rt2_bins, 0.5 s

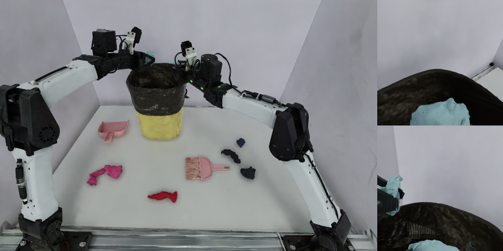R 535 61 365, 75 66 9, 66 -75 0, 38. L 560 173 378, 74 -64 -20, -64 -76 8, 38. Camera -172 11 655, 76 -1 -65, 1 -100 2

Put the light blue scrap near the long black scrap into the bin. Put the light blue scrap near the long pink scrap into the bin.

0 124 147 129 134 122 134 50 156 129 119 125 125 131 56
